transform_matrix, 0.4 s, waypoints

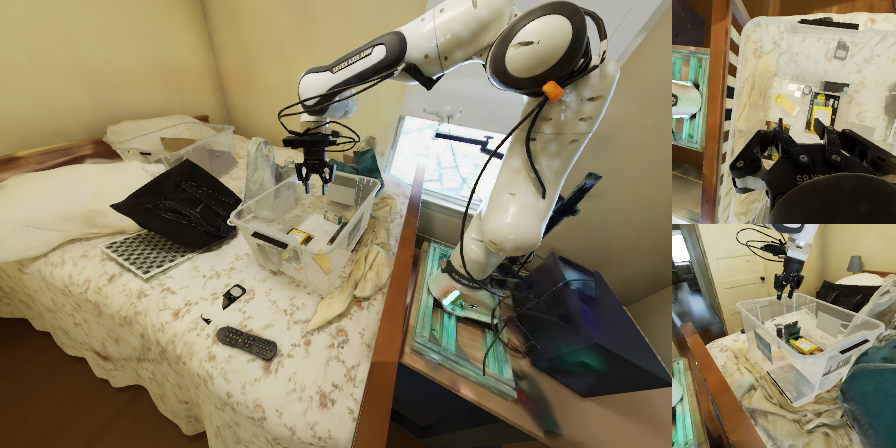R 539 25 323, -19 26 -95, 97 17 -14, 58. Camera 223 556 679, 31 -72 -63, -89 -44 7
matrix: -0.128 0.974 -0.186 0.539 0.951 0.174 0.257 0.025 0.283 -0.144 -0.948 0.323; gripper: 0.058

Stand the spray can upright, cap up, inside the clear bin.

matrix: -0.125 0.971 -0.205 0.539 0.951 0.176 0.255 0.023 0.283 -0.163 -0.945 0.322
